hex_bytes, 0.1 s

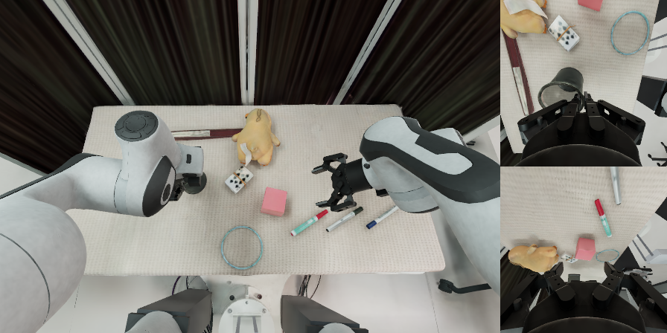R 195 680 199, -61 79 -2, 4 0 -100, 85. L -185 704 211, -1 100 -2, 3 -2 -100, 6. Camera 848, 1 93 36, 100 -2 0

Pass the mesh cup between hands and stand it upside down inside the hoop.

78F7EA80D8058127FF0028118017FC807854800FFF
